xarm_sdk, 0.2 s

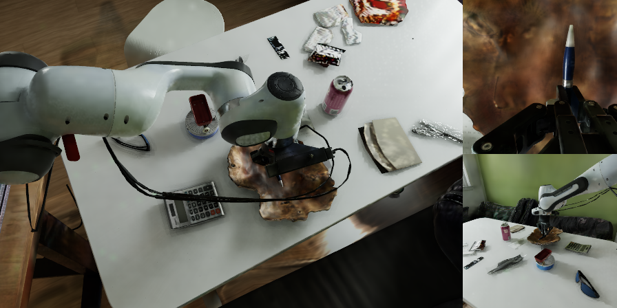R 798 81 47, 5 0 -100, -98 -21 -5, 10. Camera 648 -308 897, 4 45 -89, 100 -8 0
arm.set_servo_cartesian([797.6, 81.1, 47.3, -177.2, -0.7, -78.0])
arm.set_gripper_position(100)

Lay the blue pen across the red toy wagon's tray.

arm.set_servo_cartesian([779.2, 88.3, 111.3, -178.2, -0.4, -86.9])
arm.set_gripper_position(4)
